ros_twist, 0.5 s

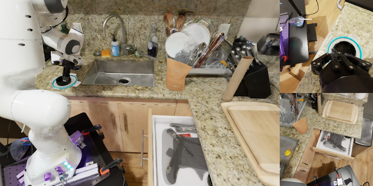R 139 482 193, -48 6 -88, 17 99 -2, 8. Camera 83 -461 764, 45 63 -64, 82 -58 0

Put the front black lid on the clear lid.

twist: {linear: {x: 0.000, y: 0.000, z: -0.001}, angular: {x: 0.00, y: 0.00, z: -0.01}}
gripper: {position: 0.000}
